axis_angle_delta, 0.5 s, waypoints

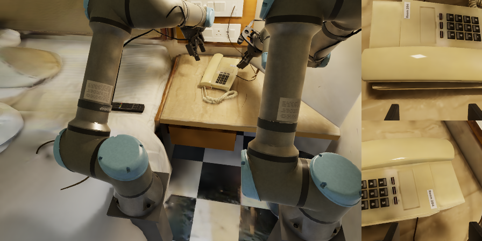R 710 -59 296, 45 38 -81, 86 -41 29, 76. L 755 144 286, -9 -36 -93, -97 23 1, 76. Camera -328 2 1023, 65 17 -74, 17 -98 -8

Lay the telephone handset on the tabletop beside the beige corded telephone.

right position: -8.5 -8.1 13.2; rotation: 0.24 0.28 -0.93 26.0; gripper: 7.6
left position: 0.0 0.0 0.0; rotation: -0.03 -0.92 -0.39 0.1; gripper: 7.6
